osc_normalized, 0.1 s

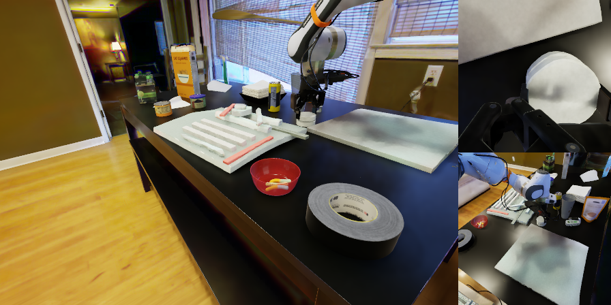R 685 -280 35, -1 1 -100, 39 92 1, 69. Camera 180 503 337, 71 -53 -46, -62 -78 -6

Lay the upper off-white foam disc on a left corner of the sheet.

[-0.097, 0.014, 0.066, 0.000, 0.000, 0.000, 0.34]
